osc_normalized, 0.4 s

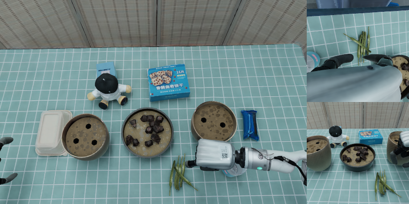R 299 -160 119, -23 27 -94, 16 96 24, 19, tips 1 105 118, -9 126 142, -13 84 77, -31 89 70, -47 89 61. L 334 414 173, 46 -36 -81, 88 4 48, 96, tips -1 70 144, 10 156 152, 17 85 87, 30 82 75, 47 84 65. Camera 220 -23 861, 39 0 -92, -3 -100 -1

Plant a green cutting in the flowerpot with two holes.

[0.010, 0.208, -0.170, -0.323, -0.275, 0.456, 0.64, 0.000, 0.000, 0.000, 0.000, 0.000, 0.000, 0.000, 0.000, 0.000, 0.000, 0.000, 0.000, 0.000, 0.000, 0.000, 0.000, 0.000, 0.000, 0.000, 0.000, 0.000, -0.98, 0.000, 0.000, 0.000, 0.000, 0.000, 0.000, 0.000, 0.000, 0.000, 0.000, 0.000, 0.000, 0.000, 0.000, 0.000]
